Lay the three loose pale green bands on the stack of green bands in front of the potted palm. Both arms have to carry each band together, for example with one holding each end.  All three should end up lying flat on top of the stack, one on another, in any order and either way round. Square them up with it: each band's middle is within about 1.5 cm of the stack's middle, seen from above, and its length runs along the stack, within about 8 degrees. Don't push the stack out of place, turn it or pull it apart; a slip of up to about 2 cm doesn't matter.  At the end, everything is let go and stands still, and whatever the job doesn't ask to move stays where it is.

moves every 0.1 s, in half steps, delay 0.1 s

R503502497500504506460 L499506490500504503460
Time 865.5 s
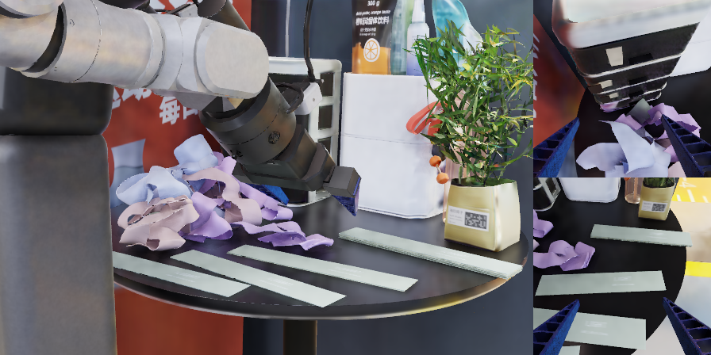C512 R516555465545560566583499444104e449490369 L465526580559560553565504424103e387519506

R505504493499506511460 L501512480501506507460
R512504490500512518473 L503520463500512516472e464492523
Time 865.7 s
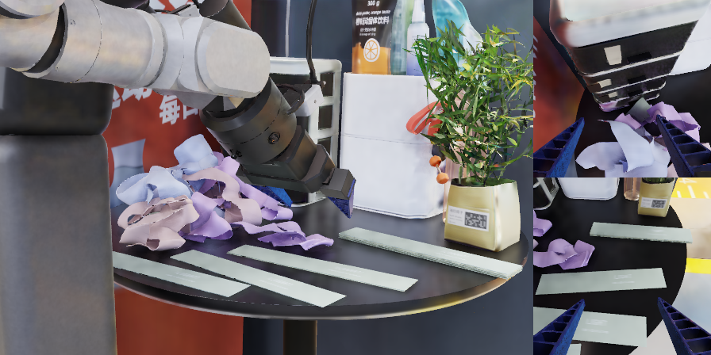C512 R516556465544562565582502443081e449490369 L465527578559561553564504423082e387519506

R517506486500518524492 L504526449500516518491e456488535
R523508480499524530500 L502534432503524524500
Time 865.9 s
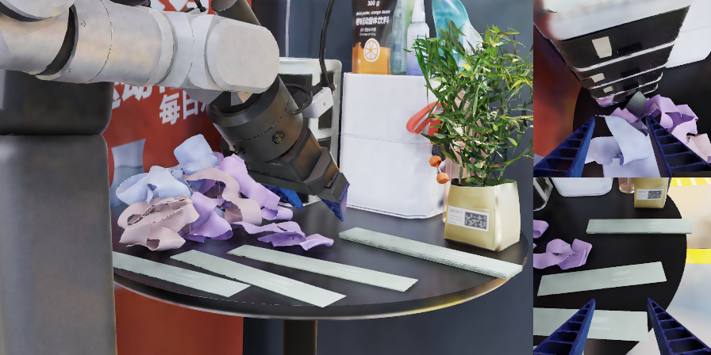C512 R517557463542566563578508439065e451491369 L466529574558564550560508420064e384518508

R524508479499528535500 L504540419501528528500
R527508476497532537500 L506540410499530530500
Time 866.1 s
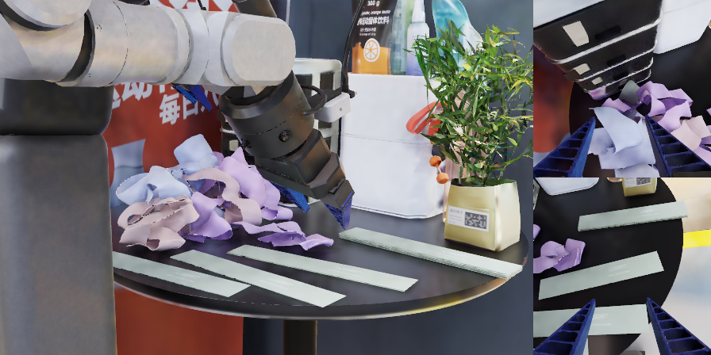C512 R518559461539571558570518431064e453494370 L466533567556570545552514415063e381517510

R527508476498534534500e546530513 L509538407499532527500e491490532
R526510478496534532500e547528515 L511538403499536527500e492488536
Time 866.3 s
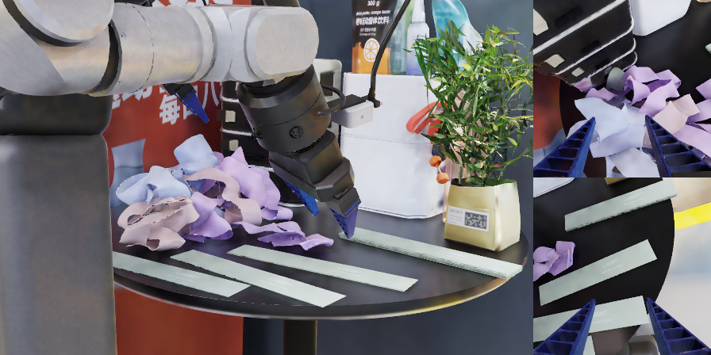C512 R521560458535577553558526423064e457497372 L466537558553575539541518410063e381517511

R522514476493534532500 L508540403499536527500
R520512477493536532500 L510538404498536525500
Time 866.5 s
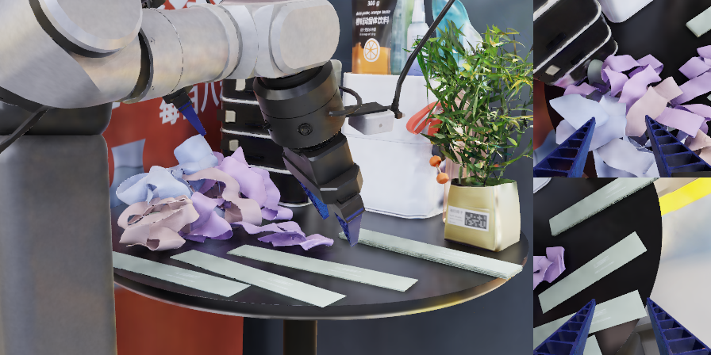C512 R523562455532582547544531416064e461500374 L467542548549581532527521406063e380516514

R516514478495538531500 L508540406497538524500
R511518482492540528500 L510540404496538522500e524496522
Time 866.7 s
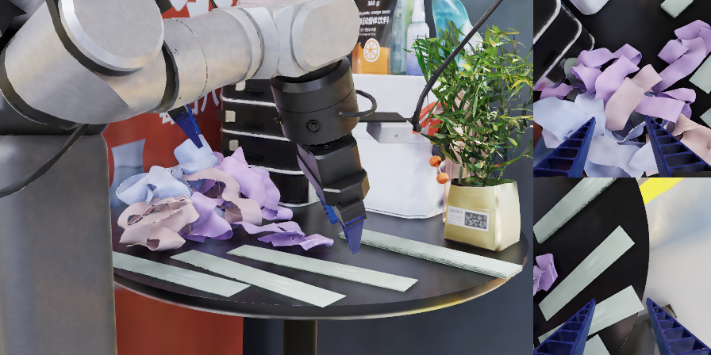C512 R524563453527587541528533410064e465504377 L468546538546585525513522403063e383516515

R505522485491540529500e541524526 L508542403496538522500e528494526
R498522494491540526500e544520526 L506544410497540521500
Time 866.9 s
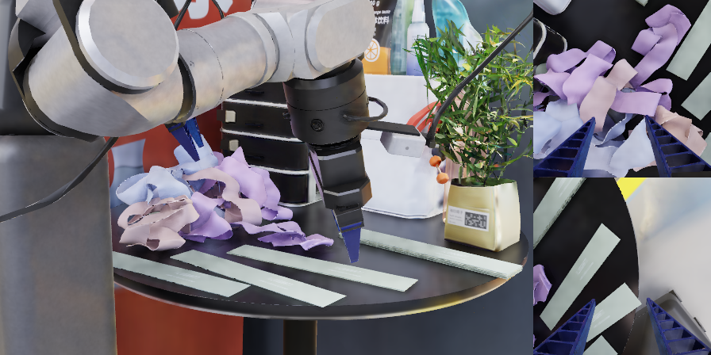C512 R524565451523591534511533406064e468507380 L469550528542589518498520402063e385516517

R490524498488538526500 L506546410494540521500
R479524510487540525500 L505548411492540518500
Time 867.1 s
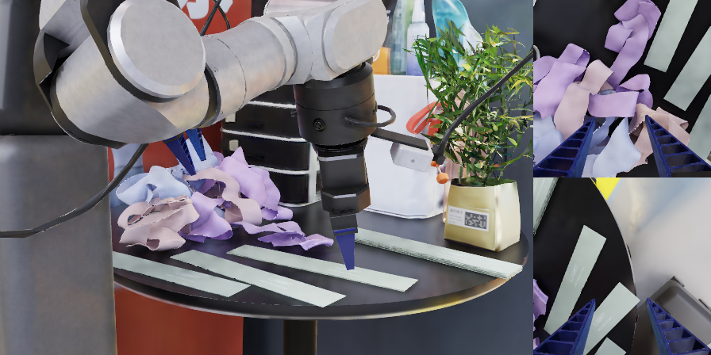C512 R524568449519594527493529405064e472509383 L469554519537592511482518403063e388516518

R481522514487542522500 L505548414493540517500e531492521
R477522520489540520500e539514533 L501550425492536515500e528488529
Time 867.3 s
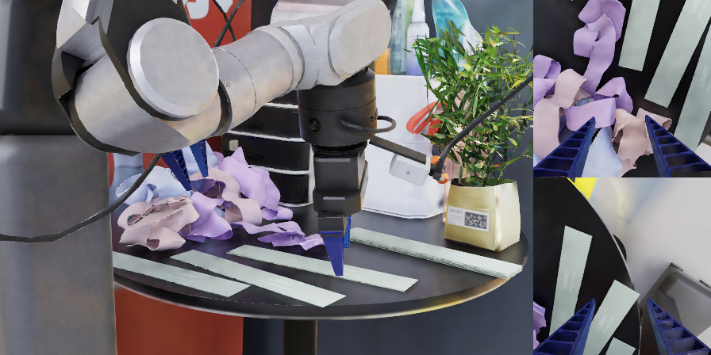C512 R522570450514597520476523406064e474512389 L470559509532595503467514406063e392516519

R479522518486540520500e548508525 L500550439493536514500
R479518516485532516500 L496550456494530511500
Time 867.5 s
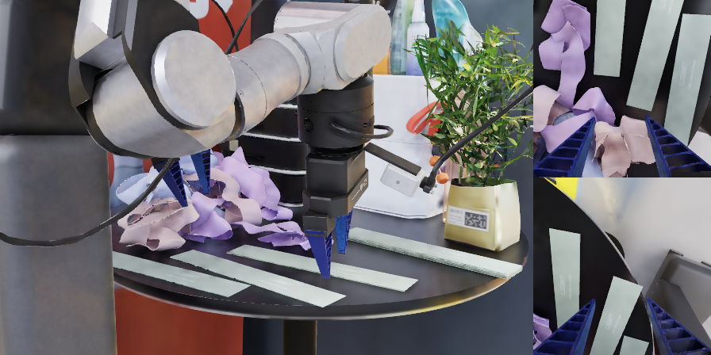C512 R520572452509599513459516410064e477514393 L470564502527596496455509411063e395515521

R482516519488530513500 L497548466494526508500
R483514514491526511500e525504523 L494542481494522505500e508486528
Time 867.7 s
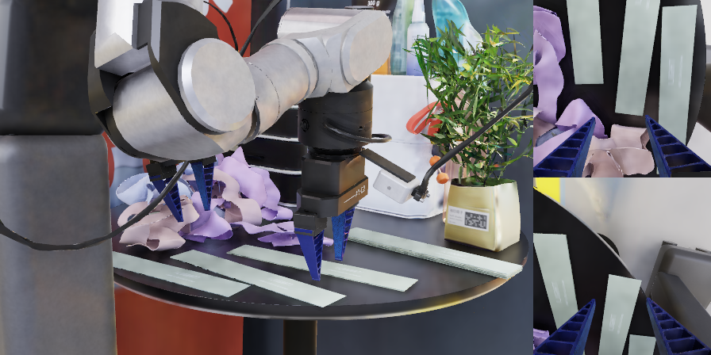C512 R518574453505600507448509415064e480515396 L470569497523597491445505417063e396514522

R488512510491522508500e535498510 L494536490494518505500e508484533
R492508507491512505500 L494526505498512504500
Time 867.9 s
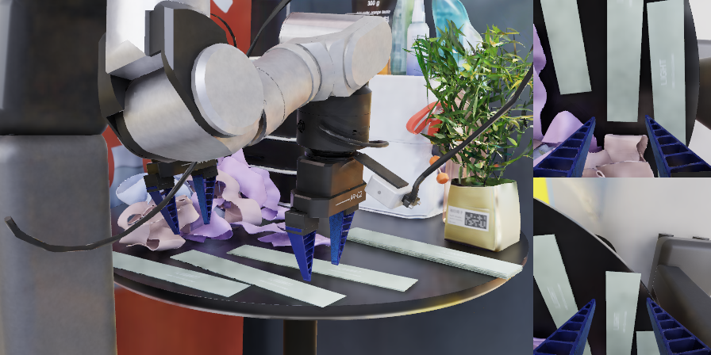C512 R516576454502600504439504421064e482515399 L469573495521597486439502421063e397514524

R494504508495508504500 L495518504500508503500
R498502504e517496496 L497510503
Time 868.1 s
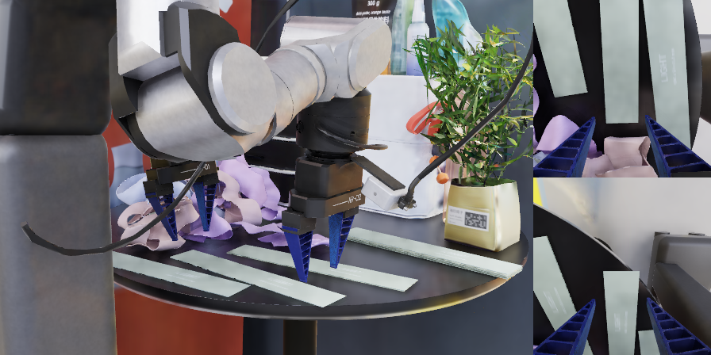C512 R515576455500600501436501423064e484515399 L468576495519597485436501423063e397513525

Re516494491 L498504501
hold
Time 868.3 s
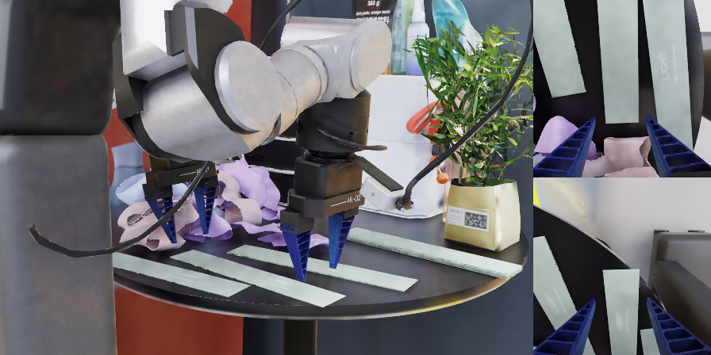C512 R515576455500600501435500424064e485515399 L468576495518597485435500424063e397513526

hold
hold
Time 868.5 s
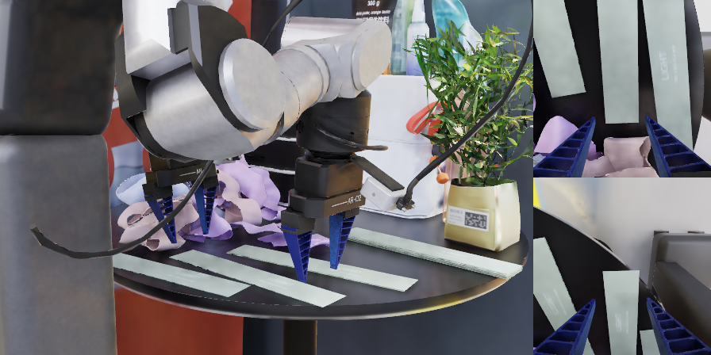C512 R515576455500600501435500424064e486515399 L468576495518597485435500424063e397513526

hold
hold
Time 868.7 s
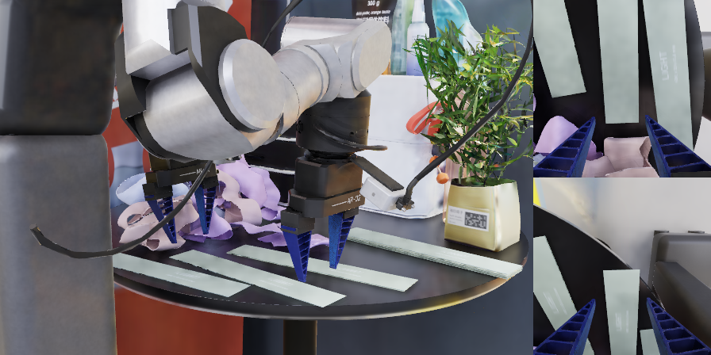C512 R515576455500600501435500424064e486515399 L468576495518597485435500424063e397513526

R500516497 L500514497
R502530496 L499530496
R499532493e518490481 L496532495
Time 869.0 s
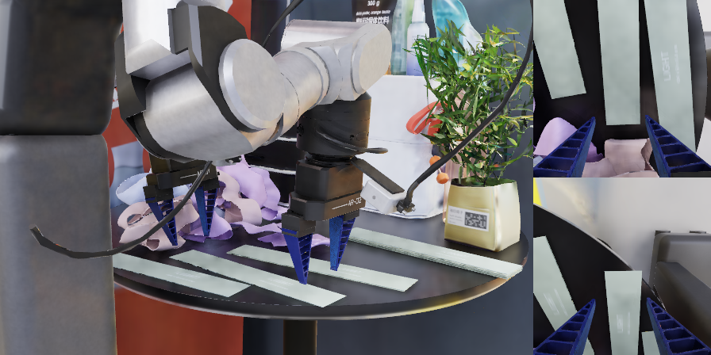C512 R516578455500600501435501424064e486515398 L468578495519597485435501424063e397513525

R499526496e525488481 L497526497
R499520496 L500520497
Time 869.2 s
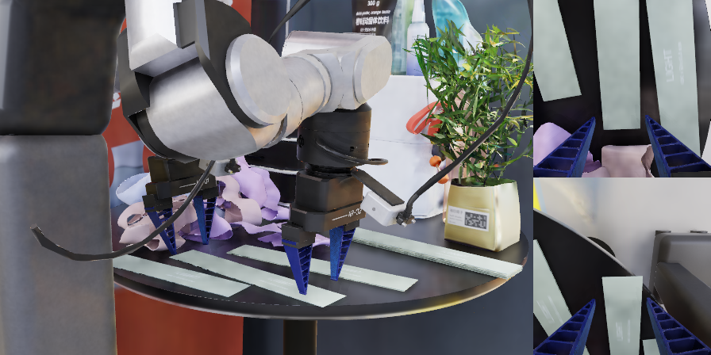C512 R516581455500600501435501424064e487514397 L468581495518597485435501424063e396513525

R497516500 L500516497
R499510498500498500471 L500510497498498501473
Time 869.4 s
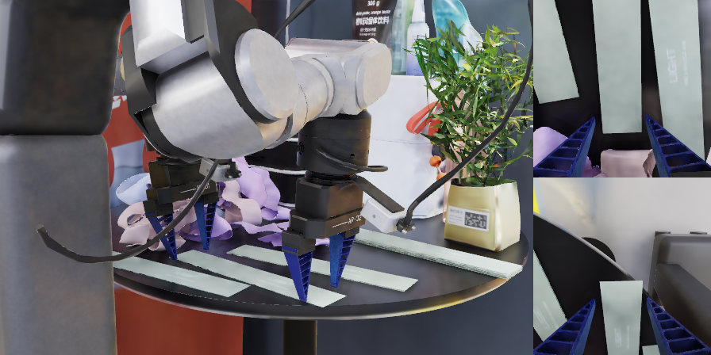C512 R516583455500600501435501424064e488513396 L468583495518597485435501424063e396513524

R499504498500498500471e518492490 L499506498498498501473
R499500498500500500482e524490488 L497504503500498500483
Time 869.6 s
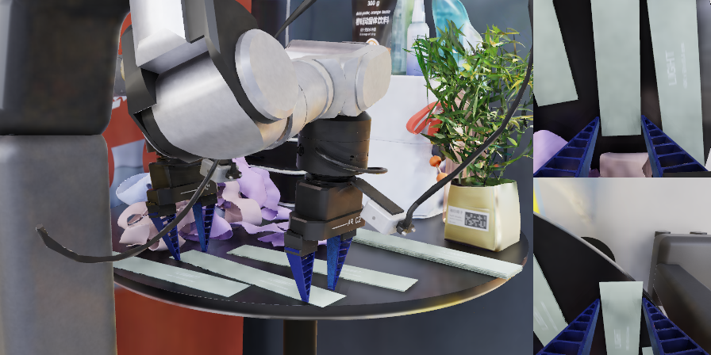C512 R515583455500600501435501424051e489513396 L469583495519597484435500424051e396513524

R499500498500500500487 L496504501500498500488
R499490498500500500488 L496494501500498500488
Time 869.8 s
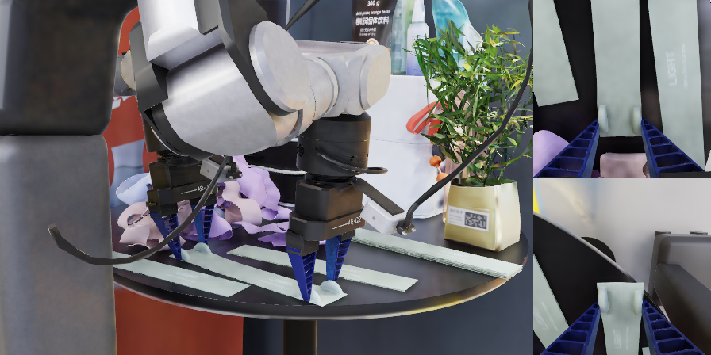C512 R515583455500600501435501424049e491512394 L469583495519597484435500424049e396513524

R500480500500500500488 L496484501501500502488
R502466499e529486491 L498468501
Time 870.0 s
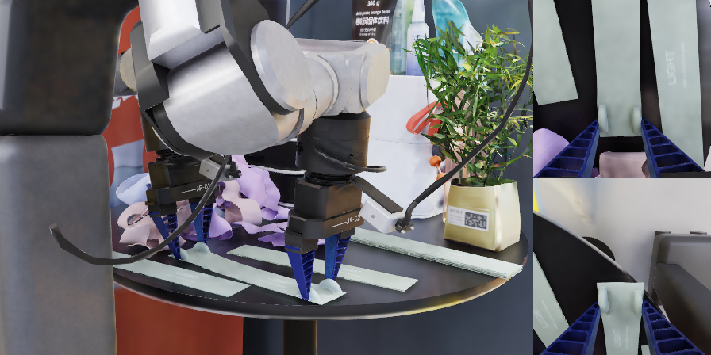C512 R515582455500600501435500424049e492512394 L468582495519597485435500424049e396513524

R504458499e539482487 L501458502
R504472499 L501472502
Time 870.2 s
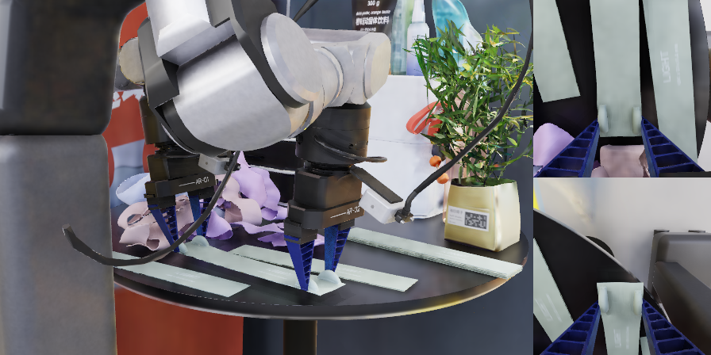C512 R515579455499600501435500424049e494511393 L468579494518597485435500424049e397513525

R503492500 L500492503
L498500504
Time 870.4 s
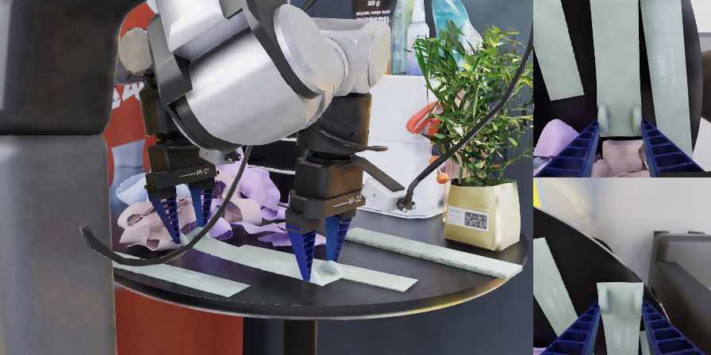C512 R515576455500600501435501424049e496510392 L468577494519597485435501424049e397513525

L498500504
L498500504
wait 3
R514494498 L511494501
R527488498 L524488500500500497490
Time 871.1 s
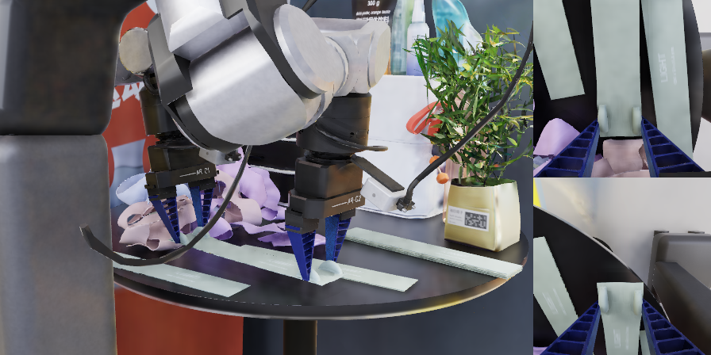C512 R515576455500600501435500424049e496510392 L469576495518597485435500424049e397513525

R551480501503502495490 L549480502499500493490
R566478503505502493490e553468488 L565478505501500492490
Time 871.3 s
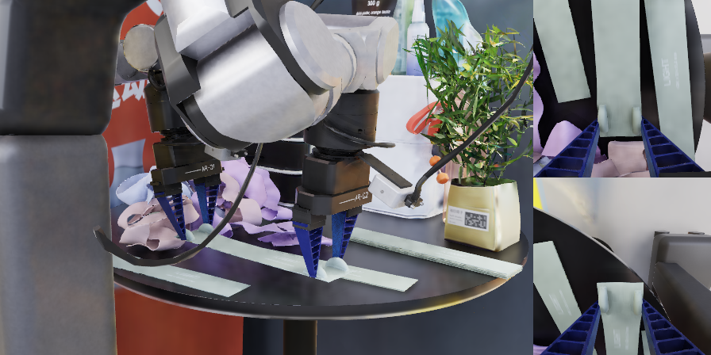C512 R519575455500600501435501424049e499509392 L472575495520597485435501424049e400512525

R590474512508502493490e567462492 L589474518504502486490
R605474520508500491490 L606474525503502482490e561476519
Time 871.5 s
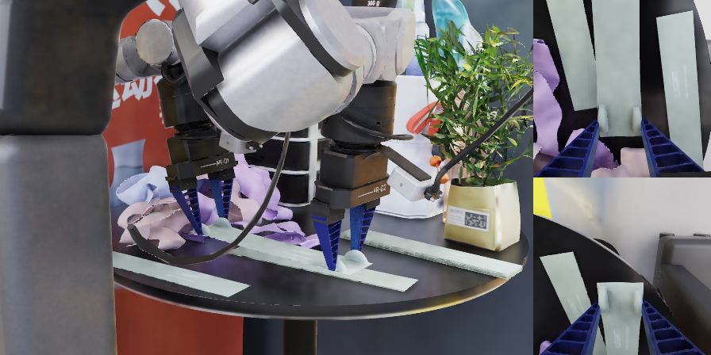C512 R526573456502600504435504424049e504506392 L479572496523596485435504424049e405511526

R617478534511504488490 L616478539503502479490e559470523
R620482541514504488490 L621482548504504478490
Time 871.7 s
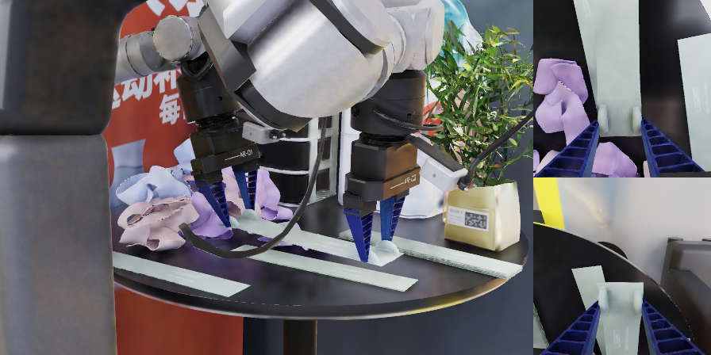C512 R537570458506600507435509424049e509503393 L491570499530594486435509425049e410509527

R616488545514504488490e543482531 L614490549504504478490
R609494546514504488490e540484537 L608494552504502480490
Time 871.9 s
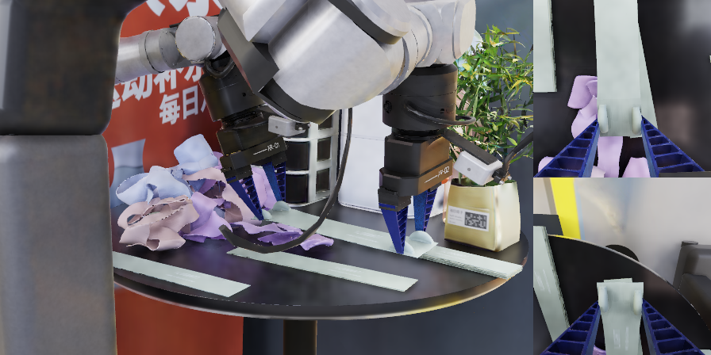C512 R549568463510599512435516425049e514502396 L503568504537592487434516426049e416507528

R595502545511502491490 L596504549504502483490
R586508542509504492490 L589508550503502485490
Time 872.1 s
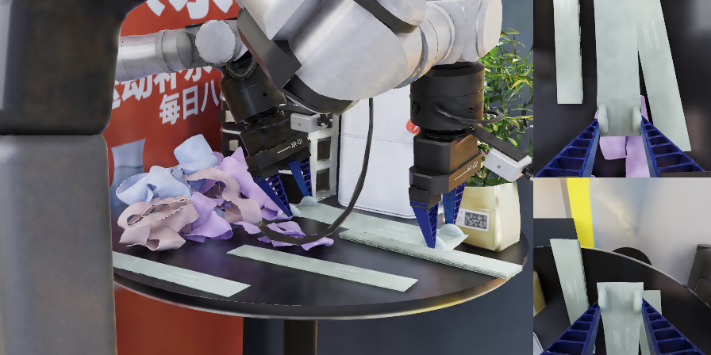C512 R560568468514598517436522427049e517500400 L514568509544589487435522427049e421504528

R575514541508502493490 L573516545502502487490e542468506
R565520536506502495490 L566518543504502489490e542466506
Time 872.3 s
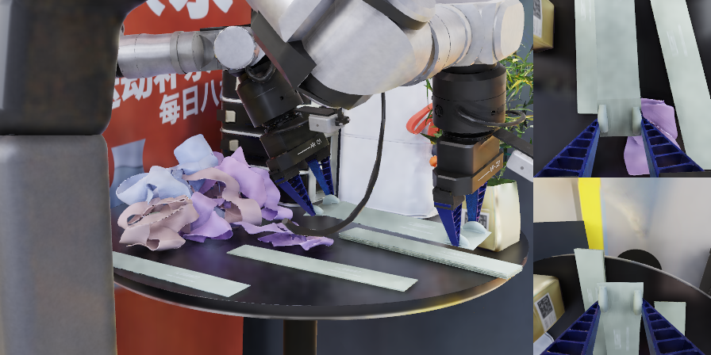C512 R568569473517596520436526428049e520499405 L522569513549586487436525428049e425502528

R552524532505502496490 L551524538503504492490
R544528526503502497490 L542528533500502494490
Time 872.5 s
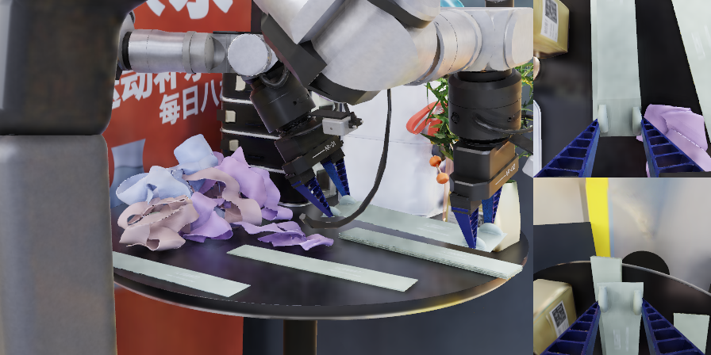C512 R575571476519596522436529429049e522499410 L529570517552585487436529429049e429499529

R531530521 L531528526
R523528514500502497490 L522526523502498499490
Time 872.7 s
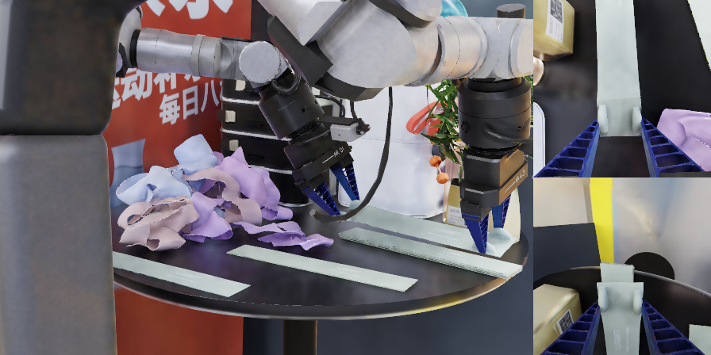C512 R579574479520595523436531429049e523498414 L533573520553584487436530430049e433497527

R514522509 L513524515
R507518505 L505520509e515482503
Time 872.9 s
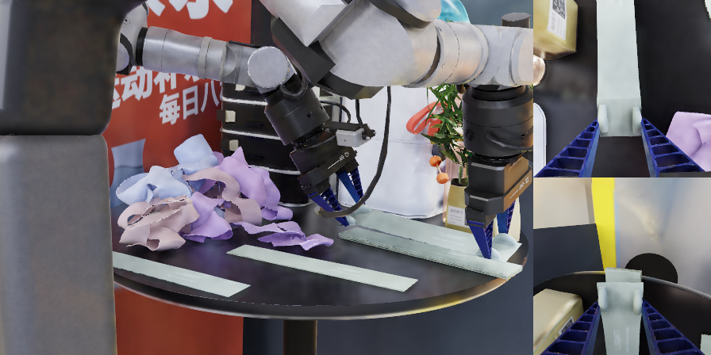C512 R581576481521595523436531430049e523498417 L535575521554583487436531430049e436496525

R506510500 L501510504e508484509
R500504500 L499504508
